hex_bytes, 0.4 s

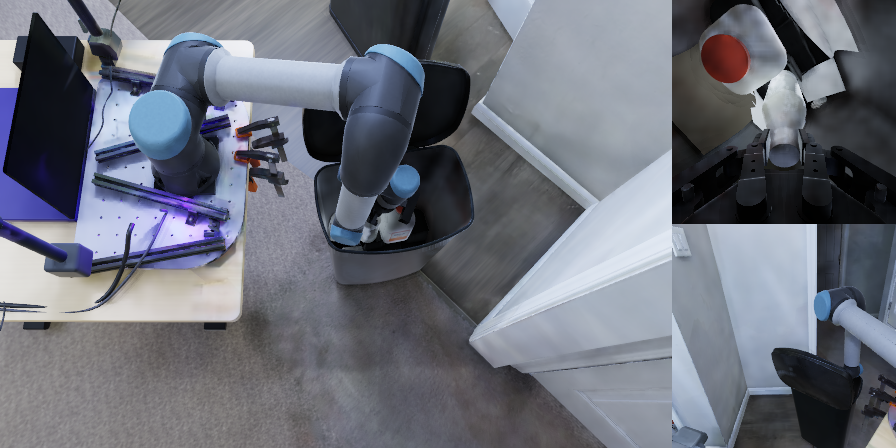R 117 1546 512, -21 98 5, -37 -3 -93, 28. Camera 1929, 1 96 29, 100 -1 0

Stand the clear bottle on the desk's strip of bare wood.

72684A388800800800FFD
